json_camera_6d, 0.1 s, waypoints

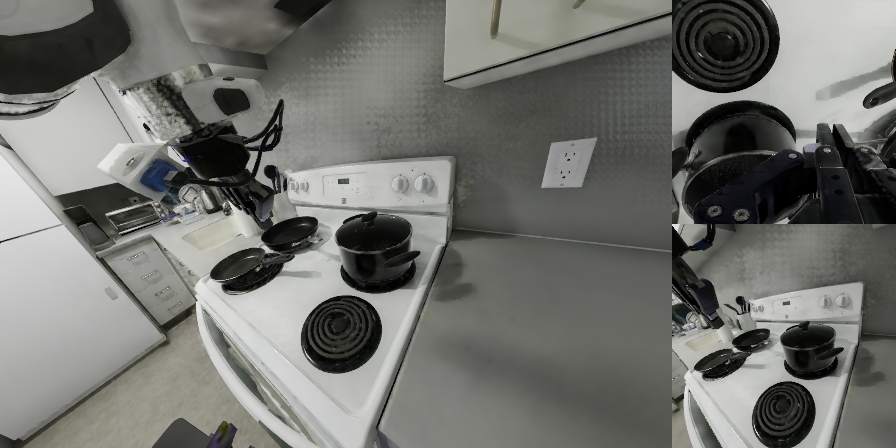R -131 -3 345, 21 68 70, -82 -27 51, 6. Camera 401, -21 -89 -41
{"arm": {"position": [-0.131, -0.003, 0.345], "rotation": [-0.532, 0.679, -0.505, -0.820, -0.265, 0.507], "gripper": 0.006}}

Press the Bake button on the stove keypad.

{"arm": {"position": [-0.112, -0.024, 0.379], "rotation": [-0.525, 0.681, -0.511, -0.823, -0.252, 0.509], "gripper": 0.000}}
